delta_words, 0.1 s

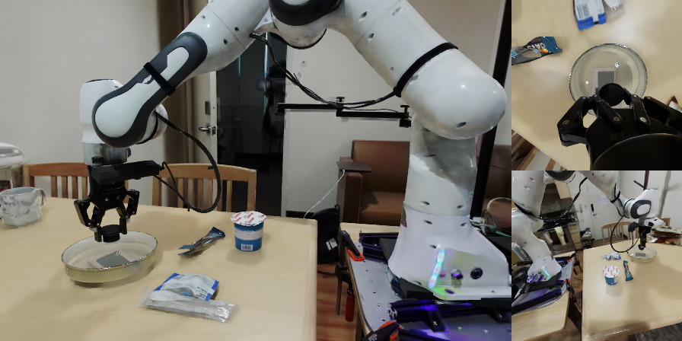R -335 315 675, -1 100 -4, -64 -3 -77, 55. Camera 399, 0 23 97, 100 -2 0

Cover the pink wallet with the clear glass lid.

R left 2 down 15 away 5 tipaway 2 ccw 1 close 40
